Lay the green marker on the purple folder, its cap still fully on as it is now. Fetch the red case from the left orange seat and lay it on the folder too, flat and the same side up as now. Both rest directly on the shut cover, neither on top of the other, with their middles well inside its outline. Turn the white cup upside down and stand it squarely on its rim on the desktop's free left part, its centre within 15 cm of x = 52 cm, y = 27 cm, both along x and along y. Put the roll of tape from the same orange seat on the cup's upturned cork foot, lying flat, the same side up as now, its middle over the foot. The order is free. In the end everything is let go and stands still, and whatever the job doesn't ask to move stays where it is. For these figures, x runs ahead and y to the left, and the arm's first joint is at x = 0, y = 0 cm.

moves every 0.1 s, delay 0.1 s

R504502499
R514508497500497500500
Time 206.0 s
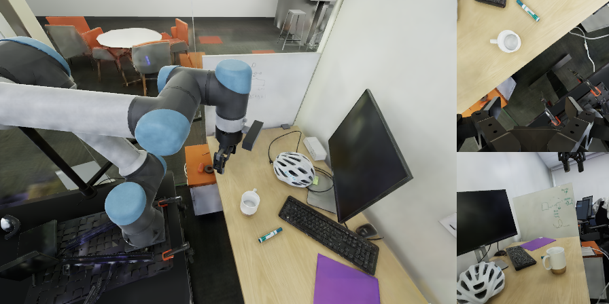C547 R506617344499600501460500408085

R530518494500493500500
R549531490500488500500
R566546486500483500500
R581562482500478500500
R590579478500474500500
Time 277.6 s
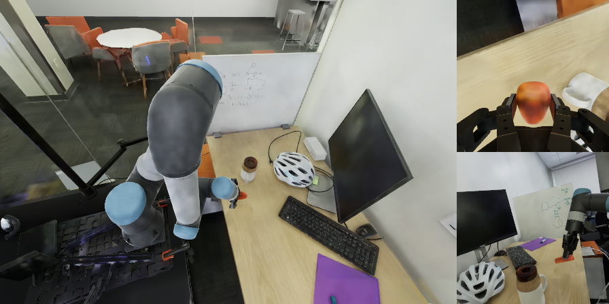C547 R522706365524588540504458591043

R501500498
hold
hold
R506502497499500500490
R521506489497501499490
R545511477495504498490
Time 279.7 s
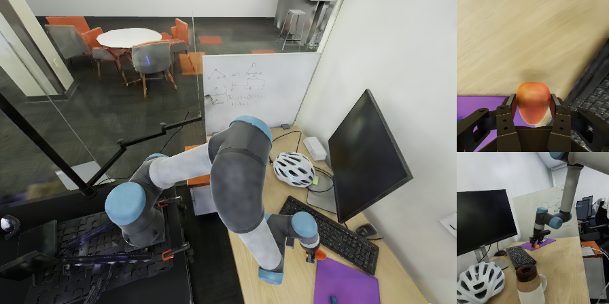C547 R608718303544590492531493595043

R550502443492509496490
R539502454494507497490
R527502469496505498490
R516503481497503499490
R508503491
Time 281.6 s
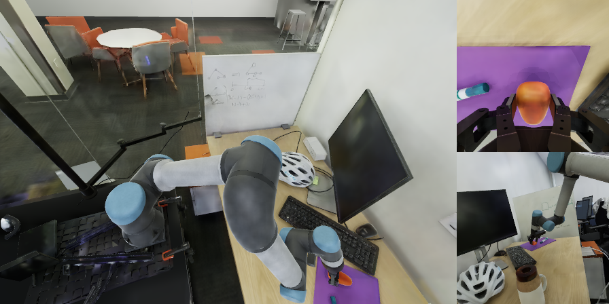C547 R624719285546587479541500591043

R501513500
R501510500
R501508500
R501506500
R500504500
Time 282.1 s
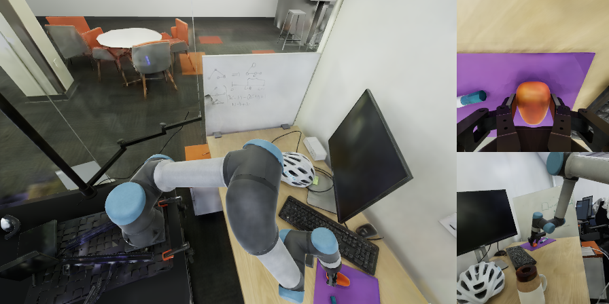C547 R624723285545587479541500591043

R500502500500500500540
R501501500500500500540
R500500500500500500540
R500500500500500500540
R500494500500500500536
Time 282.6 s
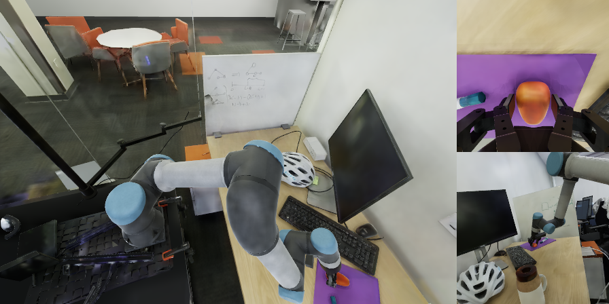C547 R624724285546587479541500591056

R500488500500500500521
R500483500500500500506
R500477500
R500475500
R500473500
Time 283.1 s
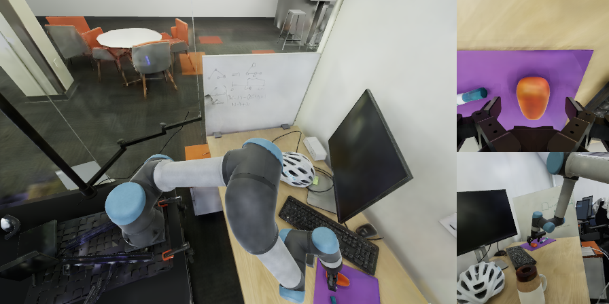C547 R624721285545587479541500591085

R500472500
R500472500
R500472500
R500472500
R500477500
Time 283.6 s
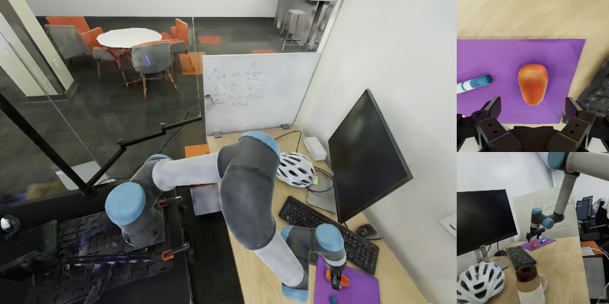C547 R624714285545587479541500591085

R500483501
R500489501
R499492501
R499495501
R499496501
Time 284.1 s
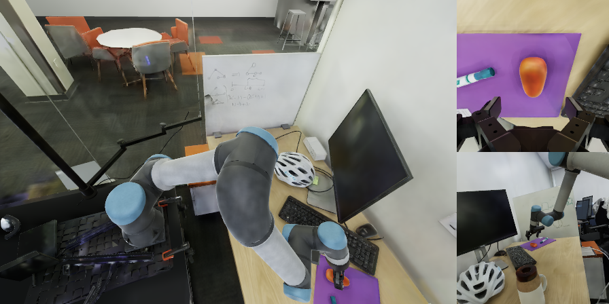C547 R624710285545587479541500591085

R500496500
R500497500
hold
hold
hold
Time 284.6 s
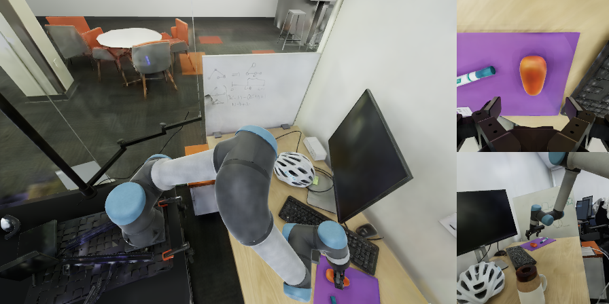C547 R624709285546587479541500591085

hold
hold
hold
hold
hold
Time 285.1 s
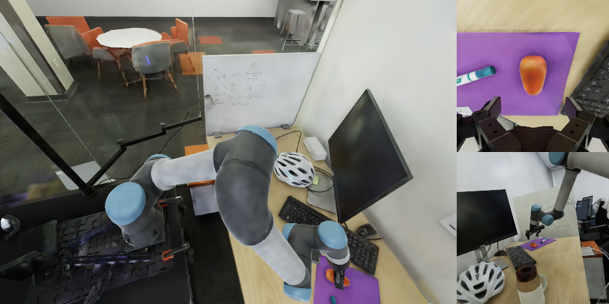C547 R624708285546587479541500591085

hold
hold
hold
hold
hold
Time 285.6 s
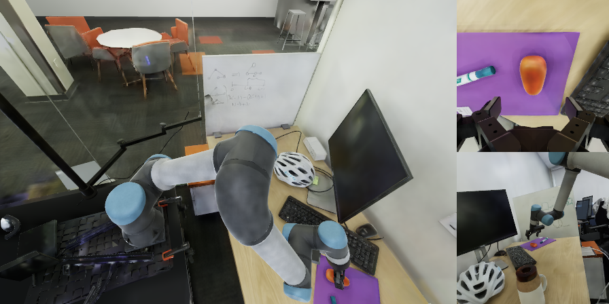C547 R624708285546587479541500591085

hold
hold
hold
hold
hold
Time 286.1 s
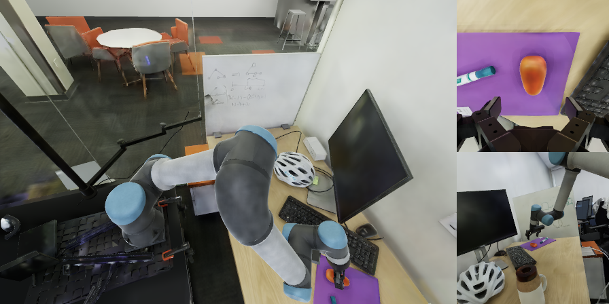C547 R624708285546587479541500591085

done
